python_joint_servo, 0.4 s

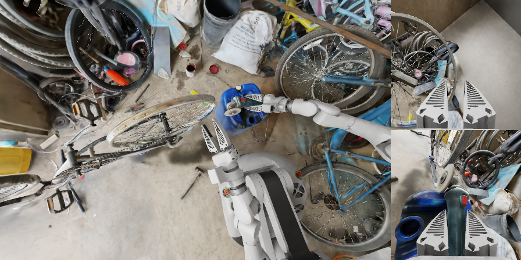R joints 11 -44 -81 -92 16 -22 25, 665 -5 507, 49 52 -70, 84 -8 53, 61. L joints 81 -3 -10 -159 -58 20 29, 512 305 834, 99 17 4, 7 -62 78, 54. Camera 398 392 1416, 18 -5 -98, -23 -97 0
right.servo_j([0.185, -0.765, -1.421, -1.599, 0.280, -0.385, 0.436])
right.gripper.move(0.061)
left.servo_j([1.420, -0.061, -0.169, -2.771, -1.018, 0.346, 0.503])
left.gripper.move(0.054)

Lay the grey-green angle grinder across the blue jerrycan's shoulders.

right.servo_j([0.174, -0.755, -1.428, -1.571, 0.268, -0.365, 0.423])
right.gripper.move(0.020)
